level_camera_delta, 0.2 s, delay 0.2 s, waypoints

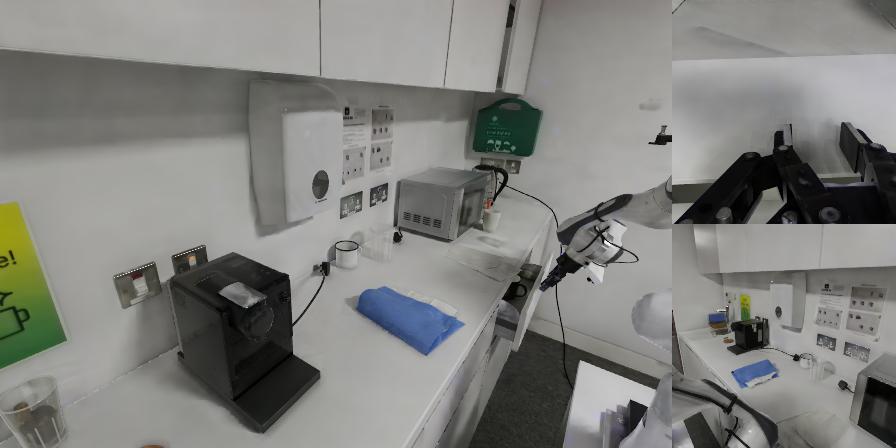R 817 672 1104, -34 90 27, -63 -1 -77, 41. Camera 594, 0 35 94, 100 0 0

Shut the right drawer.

R457498537507500509499
